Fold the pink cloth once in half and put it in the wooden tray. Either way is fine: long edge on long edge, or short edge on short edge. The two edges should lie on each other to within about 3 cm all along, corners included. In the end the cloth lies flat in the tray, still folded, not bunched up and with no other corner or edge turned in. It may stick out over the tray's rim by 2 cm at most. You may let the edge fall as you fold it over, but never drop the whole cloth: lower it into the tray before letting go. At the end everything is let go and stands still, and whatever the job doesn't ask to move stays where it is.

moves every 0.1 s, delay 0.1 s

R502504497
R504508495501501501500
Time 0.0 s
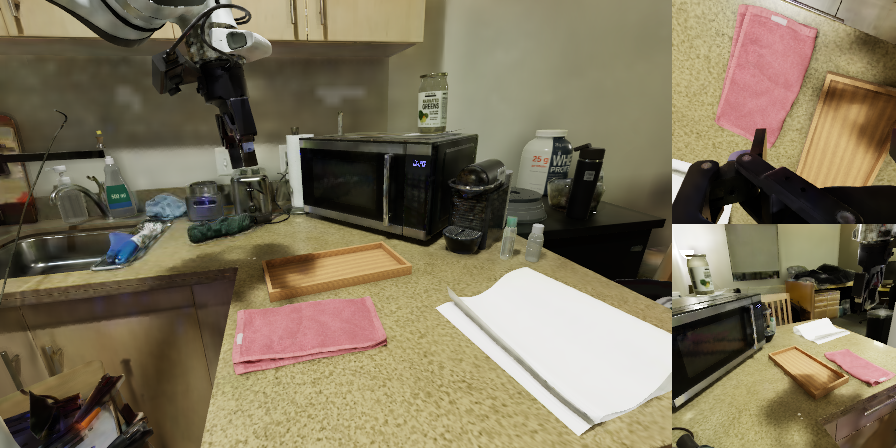C520 R460523387515598490450516585089e381444296

R511518487501503501492
R517527481502505502492
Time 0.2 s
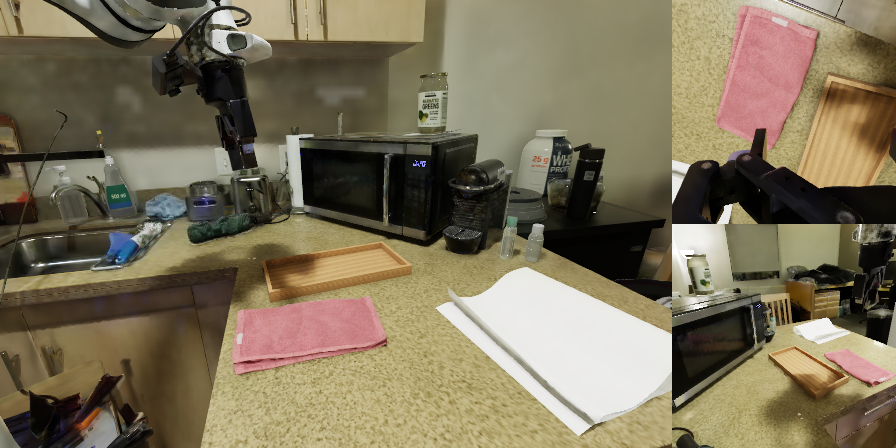C520 R460525386514599490450516585087e381444296

R525538472503508503486
R529545466504509503492
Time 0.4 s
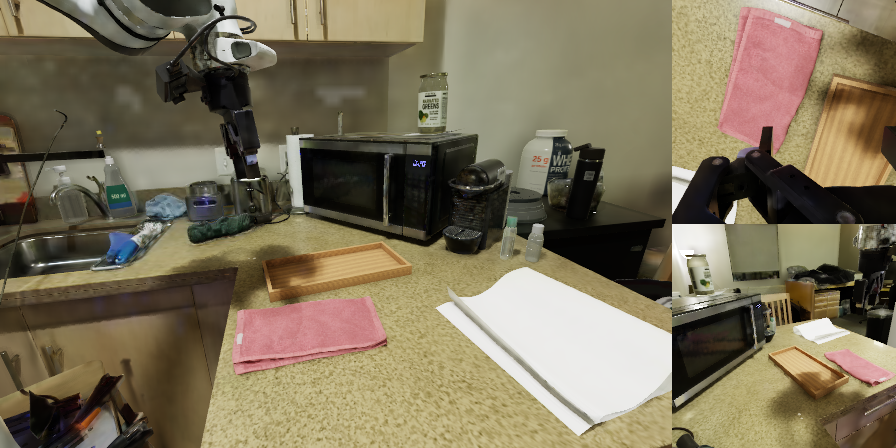C520 R463529383513599490453515587079e382444296

R533551460505510504484
R534554457505510504491
